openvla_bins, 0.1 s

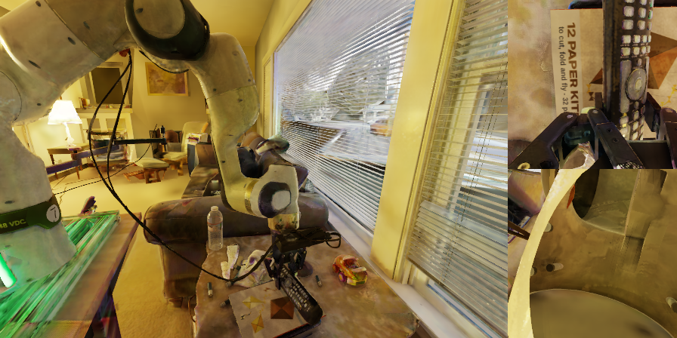R 91 333 604, 4 100 8, -93 6 -35, 42. Camera 579, 2 -96 -27

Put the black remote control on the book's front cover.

128 130 128 128 128 128 5
